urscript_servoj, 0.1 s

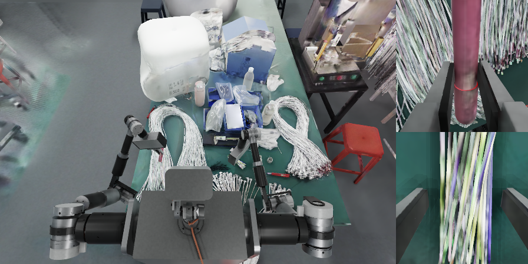R joints 126 -89 -100 -77 7 112 -39, 487 -253 19, 0 -1 -100, 76 -65 0, 49. L joints -115 -96 118 -114 -32 127 -43, 448 186 192, -4 -34 -94, -12 -93 34, 15. Camera -147 -21 1301, 55 0 -84, 1 -100 0
servoj([2.2018, -1.5515, -1.7474, -1.3395, 0.1241, 1.9607, -0.6893]) # right
rq_move(104) # right
servoj([-2.0146, -1.6683, 2.0538, -1.9815, -0.5661, 2.2117, -0.7536]) # left
rq_move(208) # left

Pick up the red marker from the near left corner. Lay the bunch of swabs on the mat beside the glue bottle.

servoj([2.2107, -1.5523, -1.7438, -1.3686, 0.1235, 1.9895, -0.6843]) # right
rq_move(219) # left
